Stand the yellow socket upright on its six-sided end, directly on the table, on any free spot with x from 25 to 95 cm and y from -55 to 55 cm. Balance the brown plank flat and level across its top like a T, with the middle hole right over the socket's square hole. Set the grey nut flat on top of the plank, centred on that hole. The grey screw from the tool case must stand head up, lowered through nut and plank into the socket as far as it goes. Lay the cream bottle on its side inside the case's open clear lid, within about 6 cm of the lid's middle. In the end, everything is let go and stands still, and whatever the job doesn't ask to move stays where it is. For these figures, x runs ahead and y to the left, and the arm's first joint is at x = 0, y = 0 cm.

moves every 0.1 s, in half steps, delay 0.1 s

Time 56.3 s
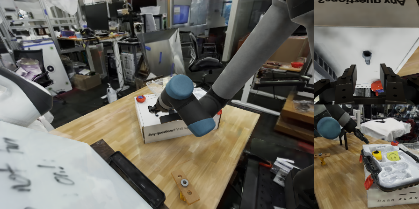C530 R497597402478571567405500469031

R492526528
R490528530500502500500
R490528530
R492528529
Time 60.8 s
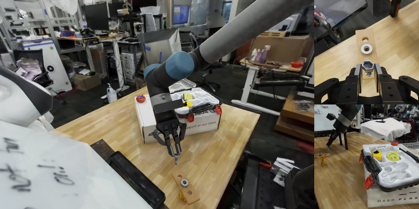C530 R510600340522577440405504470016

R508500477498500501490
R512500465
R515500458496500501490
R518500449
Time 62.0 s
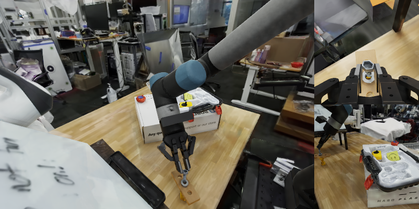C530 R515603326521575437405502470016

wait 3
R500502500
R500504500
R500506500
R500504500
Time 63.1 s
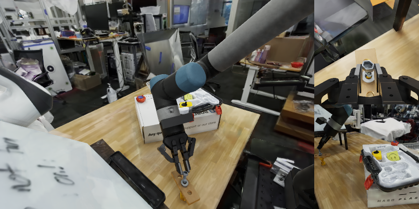C530 R515605326521575437405502470016

R500506500
R500506500
R502506499
R502506499
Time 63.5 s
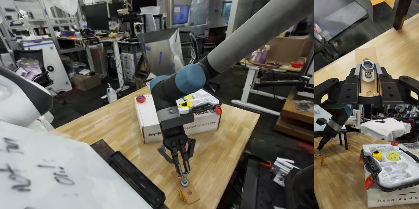C530 R515606326521575437405502470016

R502506499
R500506500
R500506500
R501506502
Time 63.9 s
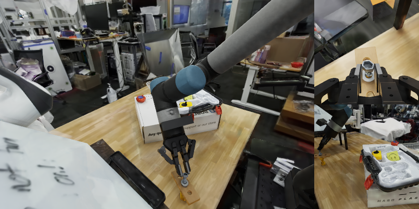C530 R515607326521575437405502470016

R500504500
R500504500
R500504500
R501506502
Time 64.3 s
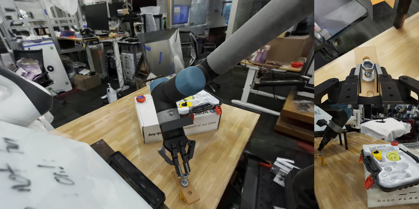C530 R515608326521575437405502470016

R500506500
R500506500
R502506499
R502506501
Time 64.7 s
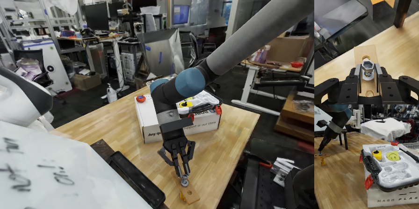C530 R515609326521575437405502470016

R502506501
R501506502
R500506500
R501506502
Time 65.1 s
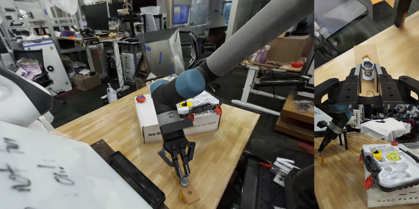C530 R515610326521575437405502470016

R501506502
R501506502
R500506500
R502506499
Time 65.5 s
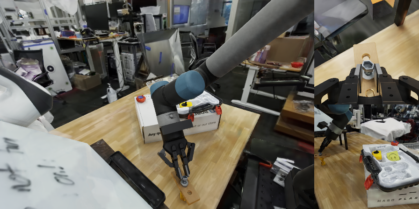C530 R515610326521575437405502470016

R502506499
R502506499
R501506502
R501508502
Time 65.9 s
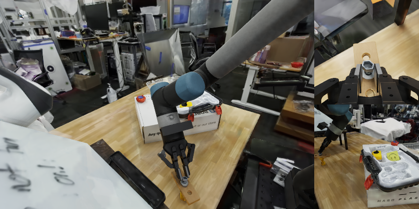C530 R515611326521575437405502470016

R501508502
R500506500
R500506500
R500506500
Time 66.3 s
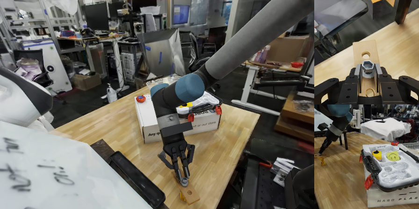C530 R515613326521575437405502470016

R501506502
hold
hold
hold
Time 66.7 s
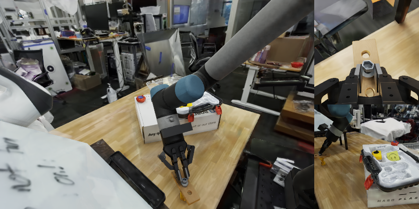C530 R515613326521575437405502470016

hold
R502500499498500501517
R502500499498500501517
R500500500498500501517
R500500500500500500509
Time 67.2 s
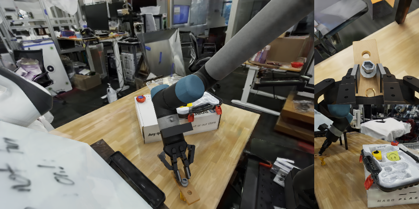C530 R515613326521575437405502470028

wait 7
R499496502
R499494502
R498486507
R497480509
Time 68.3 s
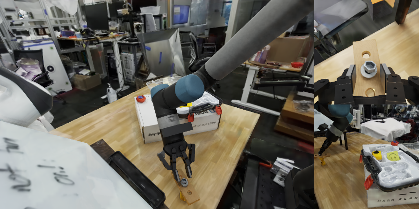C530 R515613326521574437405502470032

R494468516
R493464519
R489452533501500502506
R485446542501500502506
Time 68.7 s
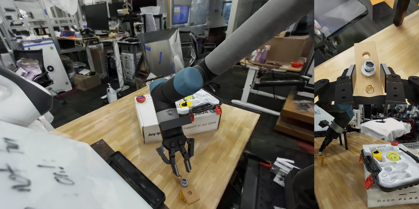C530 R514608329521574436405502470032

R480446558502500499517
R478452565502500499512
R479462563502500499519
R484468553500500500509
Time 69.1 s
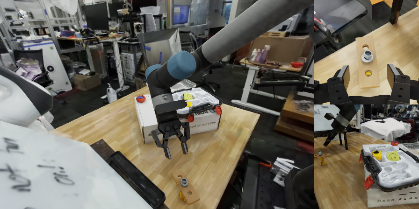C530 R511598338521575437405502470049

R489480534500500500510
R492488523
R497498509
R499500504
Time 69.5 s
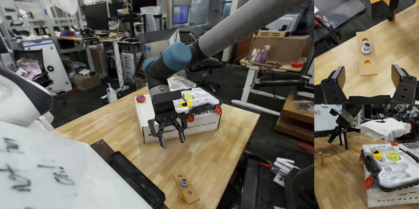C530 R509594344520575437405501470059

hold
hold
hold
hold
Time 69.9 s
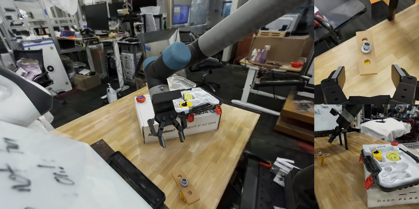C530 R508594344520575437405501470059

hold
hold
hold
hold
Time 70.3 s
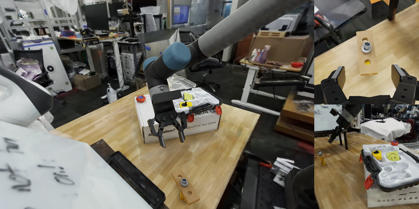C530 R509594345521575437405501470059

hold
hold
hold
hold
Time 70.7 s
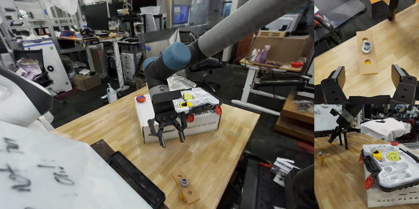C530 R509594345521575437405501470059

done
